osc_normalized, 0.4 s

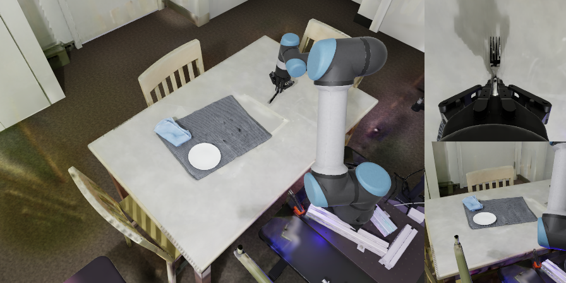R 592 -296 38, 0 0 -100, -99 -16 0, 8. Camera -32 759 1162, 44 -42 -80, -69 -72 0

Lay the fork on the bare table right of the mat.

[0.002, 0.002, -0.051, 0.000, 0.000, 0.000, 1.00]
